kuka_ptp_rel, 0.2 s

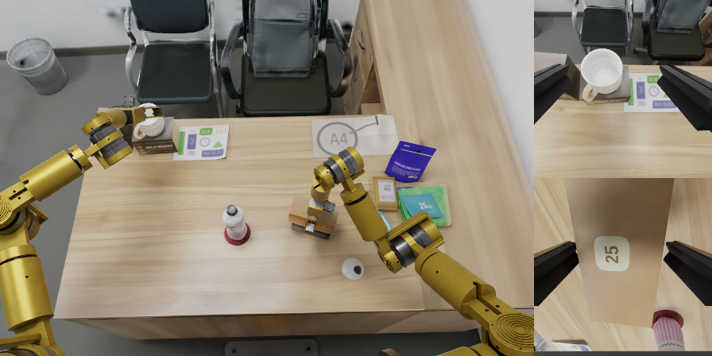R joints -42 93 73 -76 4 117 140, 480 -154 120, 15 -4 -99, -93 33 -15, 88. L joints -10 53 13 -72 -64 62 -60, 776 377 306, 66 1 -75, 0 -100 0, 90. Camera 9 -7 1324, 45 0 -89, -3 -100 -2

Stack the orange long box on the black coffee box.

R: GRIP(91.0)
L: GRIP(91.0)
